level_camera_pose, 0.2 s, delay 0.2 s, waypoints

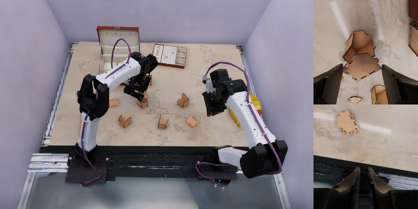R 259 803 382, -6 97 24, 97 0 23, 14. L -60 867 519, -20 98 6, 28 -1 96, 67. Camera 960, 2 88 47, 100 -2 0
R565701345494597524597500523014 L485717380480598506528499596067

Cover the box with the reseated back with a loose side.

R565701346495597524597500523015 L484716378478597507528500596026
